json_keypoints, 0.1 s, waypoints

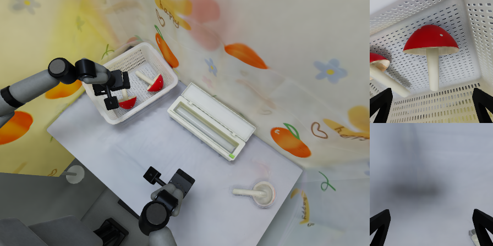R 316 -187 138, 4 -1 -100, 100 0 4, 89. L 494 237 145, 12 3 -99, -74 66 -8, 89. Camera 347 -201 897, 24 17 -96, 58 -82 0
{"right": {"points": [311.5, -185.9, 258.2, 261.6, -187.2, 136.2, 370.7, -187.4, 140.5]}, "left": {"points": [479.3, 233.6, 263.9, 453.8, 272.9, 140.7, 534.7, 200.5, 149.0]}}

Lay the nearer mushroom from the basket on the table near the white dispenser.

{"left": {"points": [490.3, 229.4, 265.4, 464.5, 267.3, 141.8, 548.0, 198.0, 151.1]}}
